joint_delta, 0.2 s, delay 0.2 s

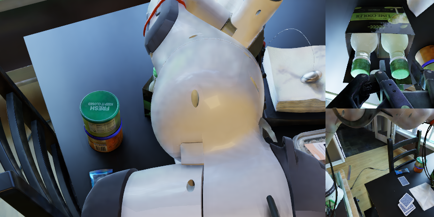R joints -15 44 -18 -81 45 127 -89, 712 -305 153, 35 24 -91, -57 82 0, 44. Camera 154 -1 883, 55 -26 -80, -43 -90 0

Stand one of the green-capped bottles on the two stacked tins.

R500500500500500502500496
